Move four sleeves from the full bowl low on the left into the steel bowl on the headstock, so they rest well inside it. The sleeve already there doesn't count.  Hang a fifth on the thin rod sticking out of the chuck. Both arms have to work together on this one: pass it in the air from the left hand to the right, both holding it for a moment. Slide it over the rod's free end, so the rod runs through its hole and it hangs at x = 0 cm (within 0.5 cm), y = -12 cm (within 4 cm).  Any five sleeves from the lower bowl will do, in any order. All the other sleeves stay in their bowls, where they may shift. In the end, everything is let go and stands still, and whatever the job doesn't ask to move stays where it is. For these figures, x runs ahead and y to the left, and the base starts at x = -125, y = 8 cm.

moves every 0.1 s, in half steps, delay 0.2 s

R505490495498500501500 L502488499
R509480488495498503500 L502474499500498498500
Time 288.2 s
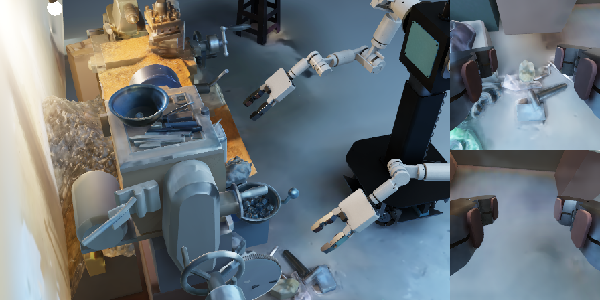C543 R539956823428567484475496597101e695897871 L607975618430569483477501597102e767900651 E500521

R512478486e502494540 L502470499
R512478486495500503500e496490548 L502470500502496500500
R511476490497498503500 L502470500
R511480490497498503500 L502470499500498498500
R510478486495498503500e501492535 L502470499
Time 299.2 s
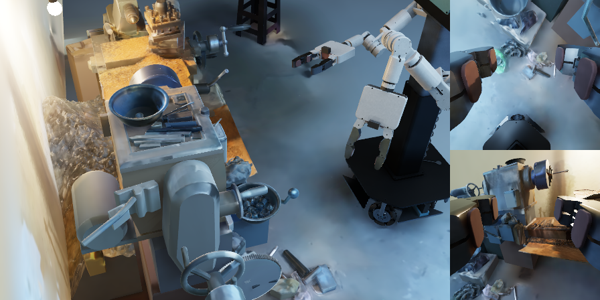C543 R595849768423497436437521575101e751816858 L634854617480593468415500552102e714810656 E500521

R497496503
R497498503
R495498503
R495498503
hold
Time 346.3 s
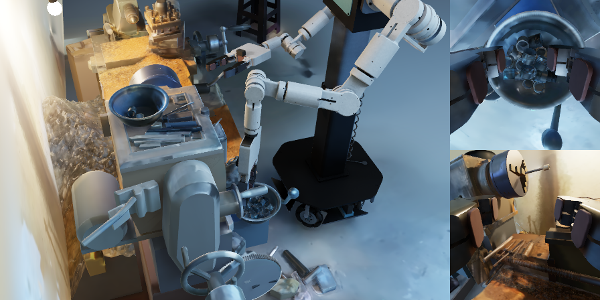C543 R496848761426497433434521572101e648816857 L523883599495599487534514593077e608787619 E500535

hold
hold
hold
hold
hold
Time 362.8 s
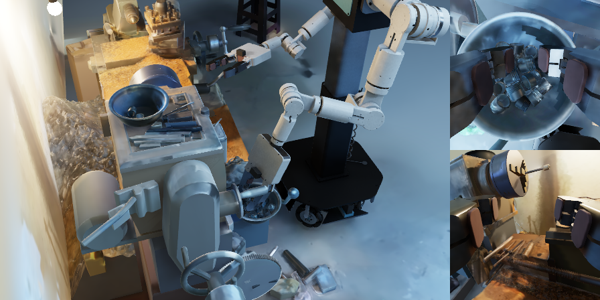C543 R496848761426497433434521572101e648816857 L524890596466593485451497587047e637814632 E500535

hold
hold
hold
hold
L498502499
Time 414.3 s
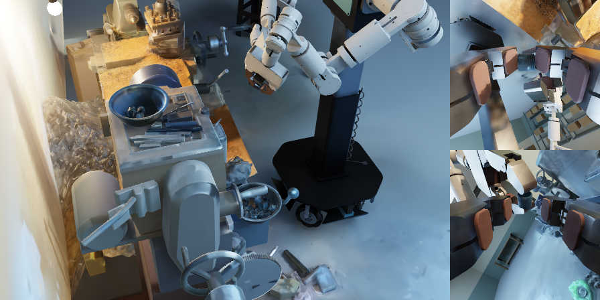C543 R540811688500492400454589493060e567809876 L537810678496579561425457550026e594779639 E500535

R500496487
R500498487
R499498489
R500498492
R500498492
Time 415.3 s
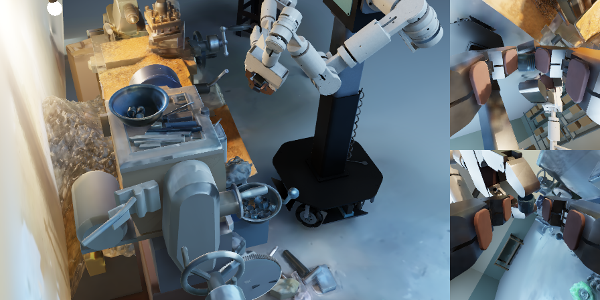C543 R540810683500492400455589493062e566809871 L537810678496579561425457550026e594779639 E500535

R499498496
R499498496
R502498494
R500500494
R499498496
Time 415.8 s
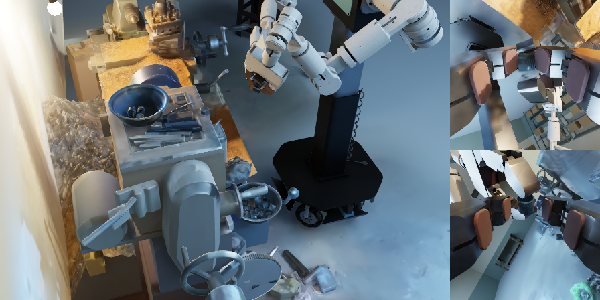C543 R539810682500492400455589493062e566809870 L537810678496579561425457550026e594779639 E500535

R499500496
R502498494
R499498496
R499498496
hold
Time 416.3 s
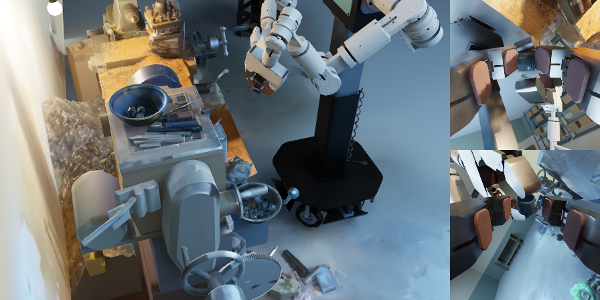C543 R539809680500492400455589493061e566809868 L537810678496579561425457550026e594779639 E500535

hold
hold
hold
hold
hold
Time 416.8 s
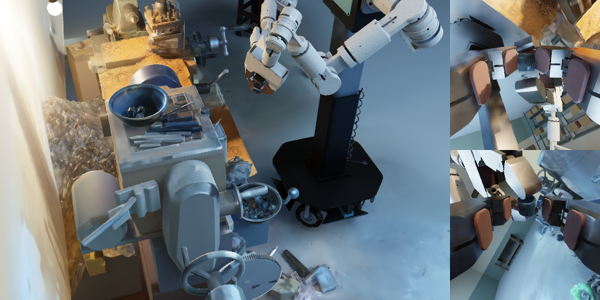C543 R539809680500491400455589493060e565809868 L537810678496579561425457550026e594779639 E500535

hold
hold
hold
hold
hold
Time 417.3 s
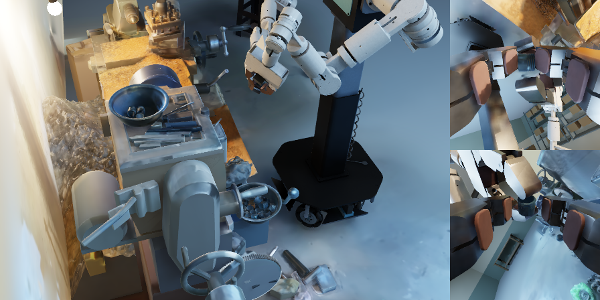C543 R539809680500491400455589493060e565809868 L537810678496579561425457550026e594779639 E500535

hold
hold
hold
hold
hold
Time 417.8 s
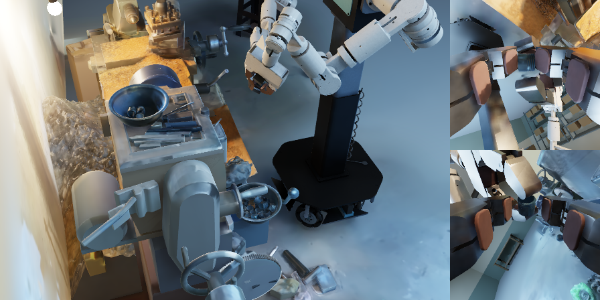C543 R539809680500491400455589493061e565809868 L537810678496579561425457550026e594779639 E500535

hold
hold
hold
hold
hold
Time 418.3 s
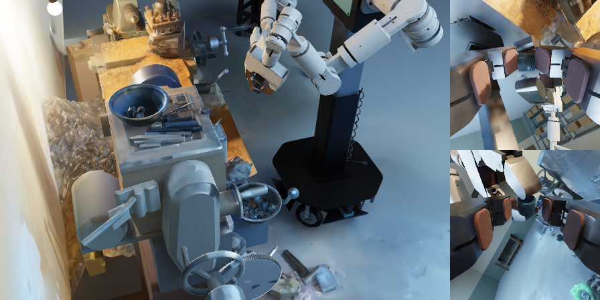C543 R539809680500491400455589493062e565809868 L537810678496579561425457550026e594779639 E500535

hold
hold
hold
hold
hold
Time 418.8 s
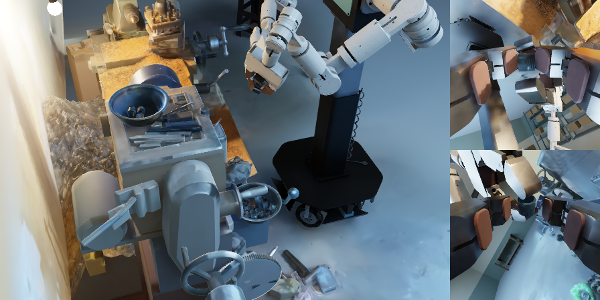C543 R539809680500491400455589493062e565809868 L537810678496579561425457550026e594779639 E500535

hold
hold
hold
hold
hold
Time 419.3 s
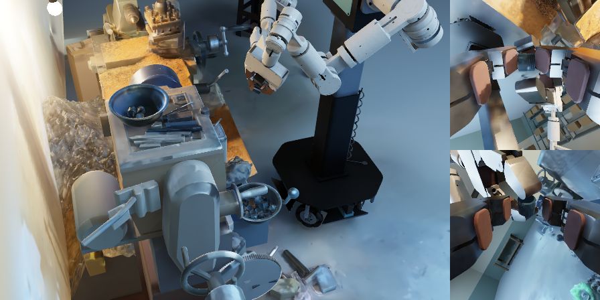C543 R539809680500491400455589493060e565809868 L537810678496579561425457550026e594779639 E500535

hold
hold
hold
hold
hold
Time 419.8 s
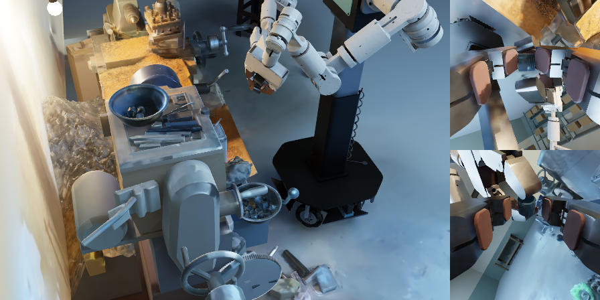C543 R539809680500491400455589493060e565809868 L537810678496579561425457550026e594779639 E500535

hold
hold
hold
hold
hold
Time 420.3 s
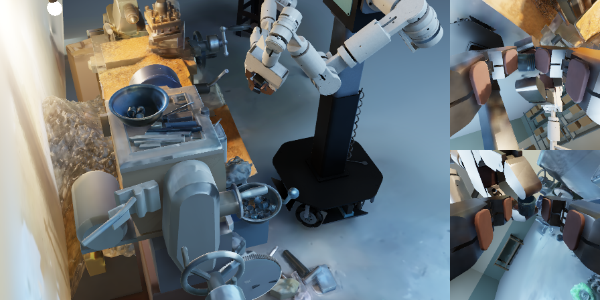C543 R539809680500491400455589493061e565809868 L537810678496579561425457550026e594779639 E500535

R501500498
R501502496
R501502496
R504502495
R504502495
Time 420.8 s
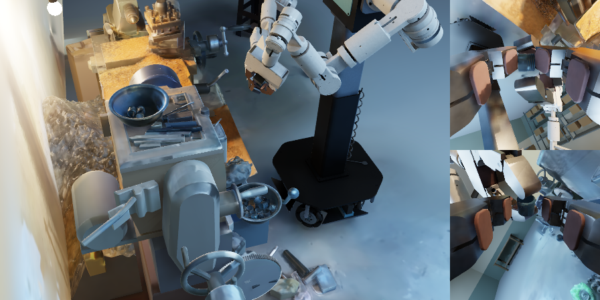C543 R539809679500492400455589493063e565809867 L537810678496579561425457550026e594779639 E500535

R501500496
hold
hold
hold
hold
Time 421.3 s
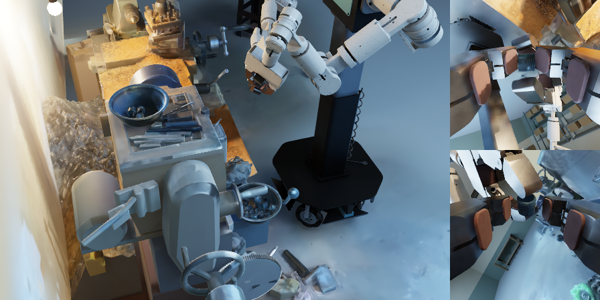C543 R540809679500491400454589493062e566810867 L537810678496579561425457550026e594779639 E500535

hold
hold
hold
hold
hold
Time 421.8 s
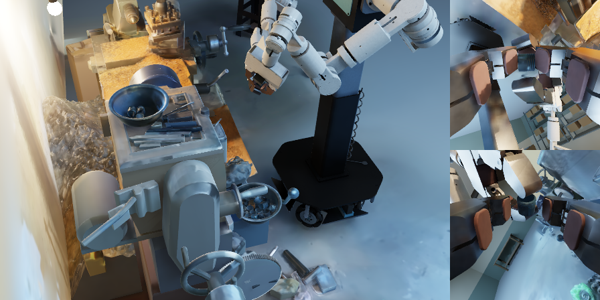C543 R540809679500491400454589493061e566810867 L537810678496579561425457550026e594779639 E500535

hold
hold
hold
hold
hold
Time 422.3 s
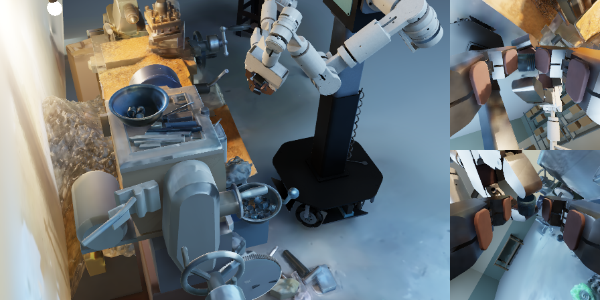C543 R540809679500491400454589493061e566810867 L537810678496579561425457550026e594779639 E500535

hold
hold
hold
hold
hold
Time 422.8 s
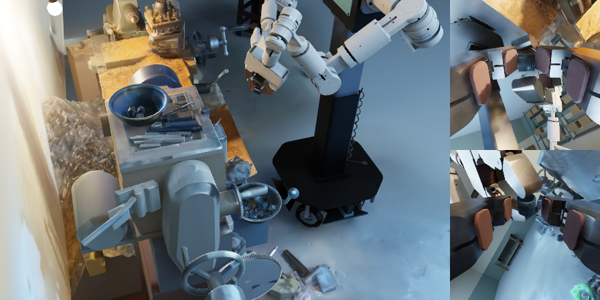C543 R540809679500491400454589493060e566810867 L537810678496579561425457550026e594779639 E500535

hold
hold
hold
hold
hold
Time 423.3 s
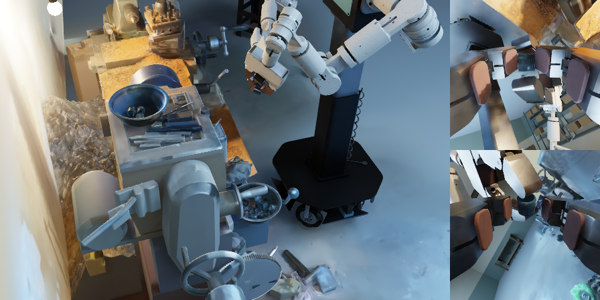C543 R540809679500491400454589493062e566810867 L537810678496579561425457550026e594779639 E500535

hold
hold
hold
hold
hold
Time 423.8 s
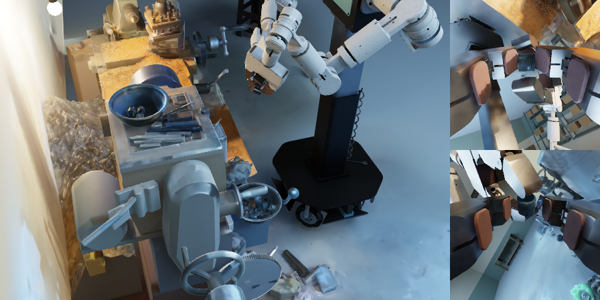C543 R540809679500491400454589493062e566810867 L537810678496579561425457550026e594779639 E500535

hold
hold
hold
hold
hold
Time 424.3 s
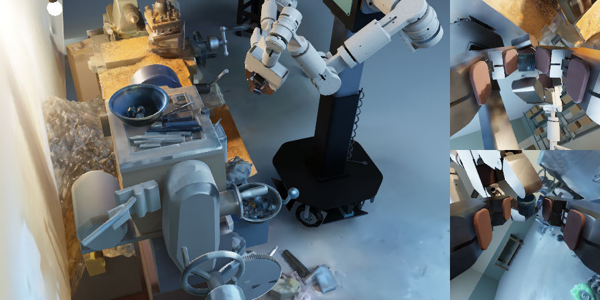C543 R540809679500491400454589493061e566810867 L537810678496579561425457550026e594779639 E500535

hold
hold
hold
hold
hold
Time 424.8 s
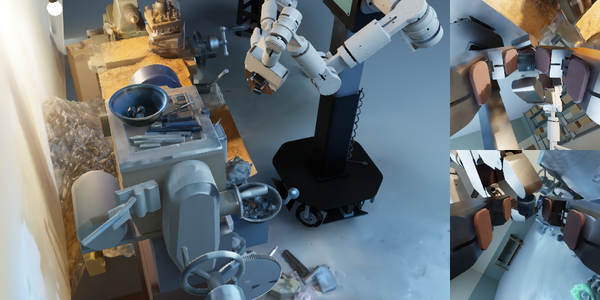C543 R540809679500491400454589493060e566810867 L537810678496579561425457550026e594779639 E500535

hold
hold
hold
hold
hold
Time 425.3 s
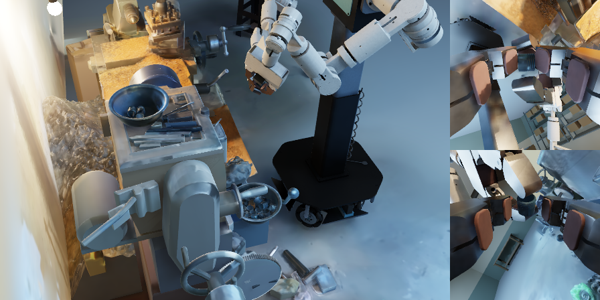C543 R540809679500491400454589493060e566810867 L537810678496579561425457550026e594779639 E500535

hold
hold
hold
hold
hold
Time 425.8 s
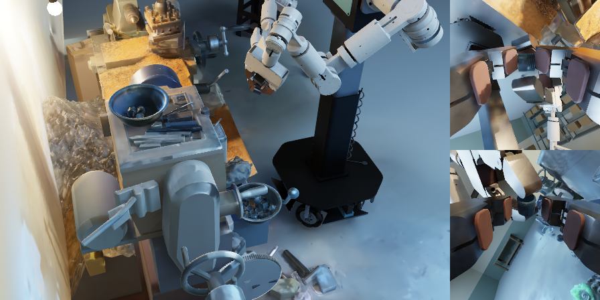C543 R540809679500491400454589493061e566810867 L537810678496579561425457550026e594779639 E500535

hold
hold
hold
hold
hold
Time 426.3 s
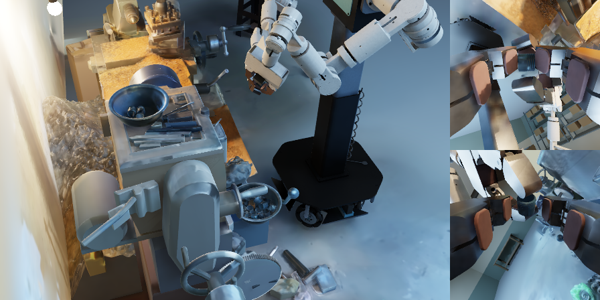C543 R540809679500491400454589493062e566810867 L537810678496579561425457550026e594779639 E500535

hold
hold
hold
hold
hold
